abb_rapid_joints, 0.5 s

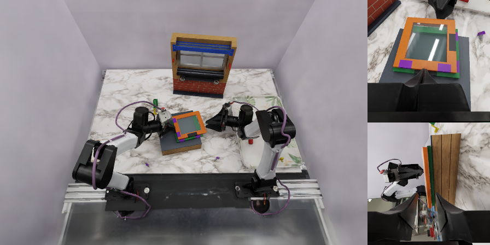R joints 7 114 36 62 -66 74, 316 -93 87, 27 96 -12, -3 -11 -99, 36. L joints -19 82 31 23 47 22, 290 89 98, 33 -88 -34, -94 -35 0, 0. Camera -167 47 949, 50 -1 -87, -2 -100 0
T_ROB_R: MoveAbsJ [7.2,114.4,35.7,61.6,-66.0,74.2], vmax, fine, tool0;
T_ROB_R: g_MoveTo 35.6;
T_ROB_L: MoveAbsJ [-18.7,82.0,30.9,22.8,46.7,21.5], vmax, fine, tool0;
T_ROB_L: g_MoveTo 0.0;

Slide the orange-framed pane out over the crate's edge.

T_ROB_R: g_MoveTo 35.7;
T_ROB_L: MoveAbsJ [-19.7,83.4,31.9,23.9,45.4,20.6], vmax, fine, tool0;
